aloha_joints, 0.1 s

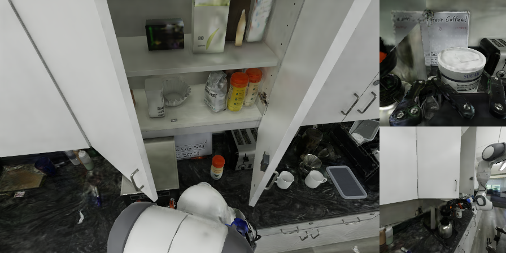R joints -4 31 -15 -141 147 109 10, 580 -87 293, 94 21 -27, 22 -98 0, 68. Camera 153 -60 1166, 70 6 -72, 9 -100 0
[-0.072, 0.545, -0.256, -2.469, 2.571, 1.905, 0.167, 0.78]

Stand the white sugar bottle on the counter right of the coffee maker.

[-0.075, 0.711, -0.229, -2.317, 2.603, 1.865, 0.157, 0.33]
